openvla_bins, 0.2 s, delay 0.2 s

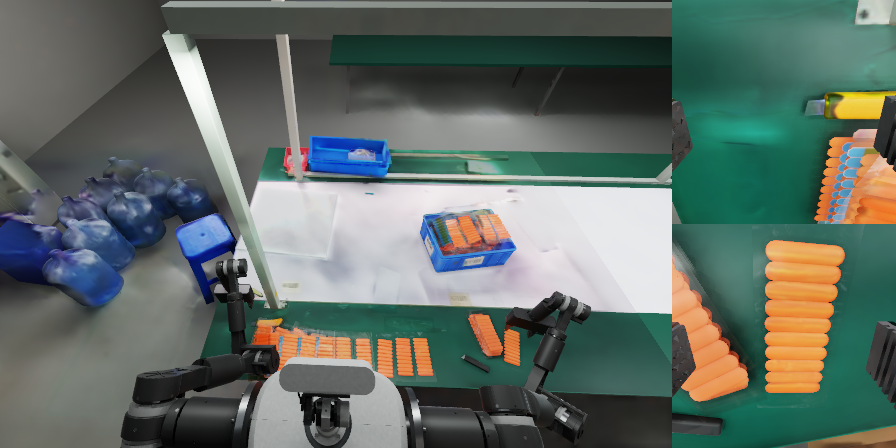R 758 445 1216, 1 66 75, 95 23 -22, 80. L -414 355 1275, 3 68 74, 100 0 -4, 80. Camera 1310, -1 -66 -75

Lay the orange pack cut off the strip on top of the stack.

129 134 135 128 128 128 255 128 128 128 128 128 128 255
